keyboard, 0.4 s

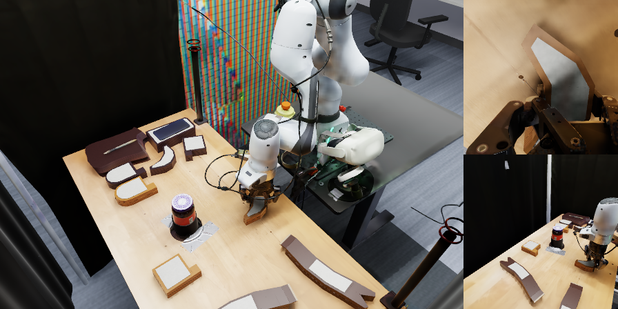R 92 926 741, -1 100 2, 100 1 -7, 52. Camera 940, 0 68 73, 100 0 0

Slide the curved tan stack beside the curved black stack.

> a70 f1 w34 e5 x40
